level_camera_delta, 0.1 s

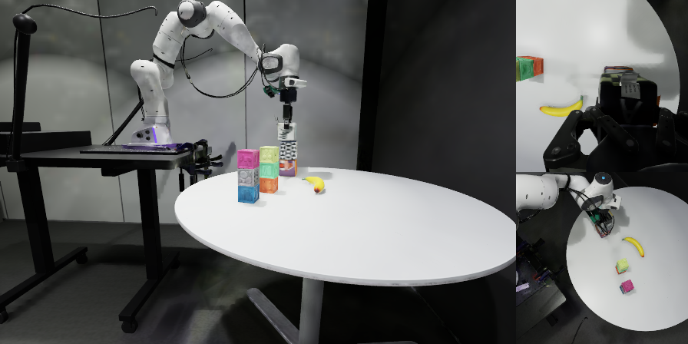R 132 24 1112, -1 100 -3, 23 3 97, 67. Camera 245, 0 20 98, 100 0 0

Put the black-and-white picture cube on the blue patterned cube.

R506504506503501499459
